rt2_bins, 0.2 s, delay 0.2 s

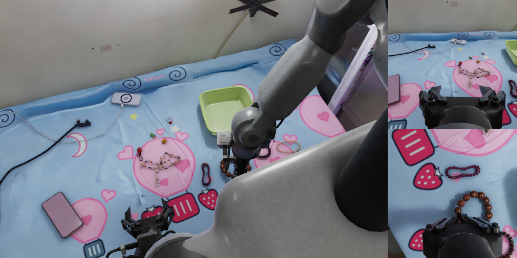R 316 -80 27, 1 1 -100, 91 -42 0, 9. L 302 218 130, 81 -11 -57, -13 -99 1, 89. Camera -52 227 1041, 49 -21 -85, -39 -92 0

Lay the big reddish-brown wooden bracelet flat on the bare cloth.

0 128 128 129 128 128 128 180 128 128 128 128 128 128 0
